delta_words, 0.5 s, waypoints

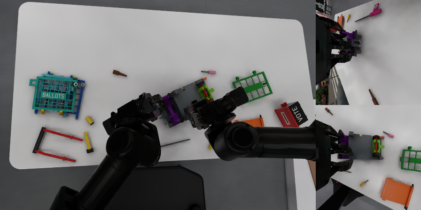R 257 788 88, 5 100 4, 46 2 -89, 16. L 160 793 140, 53 80 29, -47 -1 88, 5. Camera 843, 17 97 16, 98 -18 0

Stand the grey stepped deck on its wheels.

R left 1 near 1 tipnear 1 close 16 L left 23 up 34 near 15 tipaway 0 close 1
